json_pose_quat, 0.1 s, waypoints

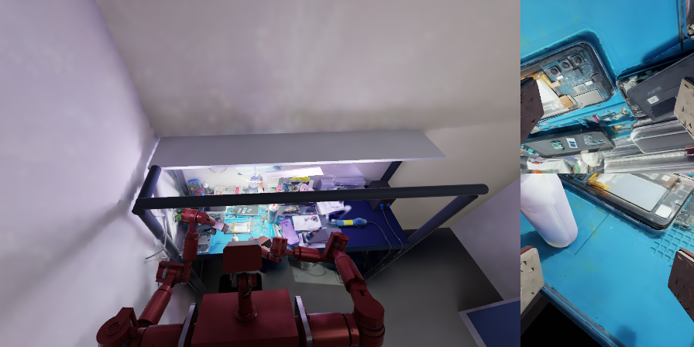R 442 -5 61, 58 44 -68, 55 -83 -6, 70. L 542 163 76, 32 -15 -94, 42 91 0, 74. Camera -62 -35 1186, 68 -4 -73, -6 -100 0
{"right": {"position": [0.442, -0.005, 0.061], "rotation": [0.143, -0.881, -0.254, -0.371], "gripper": 0.070}, "left": {"position": [0.542, 0.163, 0.076], "rotation": [0.173, 0.212, 0.961, -0.038], "gripper": 0.074}}

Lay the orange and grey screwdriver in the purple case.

{"right": {"position": [0.454, -0.061, 0.067], "rotation": [0.075, -0.955, -0.097, -0.269], "gripper": 0.053}, "left": {"rotation": [0.172, 0.217, 0.960, -0.040]}}
